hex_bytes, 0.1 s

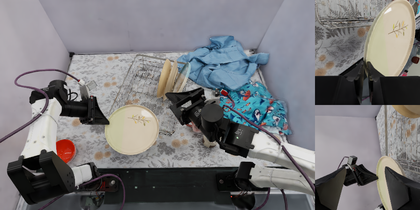R 39 563 355, -47 20 86, 21 97 -11, 69. L -218 661 328, 70 67 26, 72 -67 -20, 6. Camera 849, -2 86 52, 100 2 0

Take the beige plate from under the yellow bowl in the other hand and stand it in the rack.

7EC8027FC8007F67F63BC8AA81D7E582C8417D0FFF
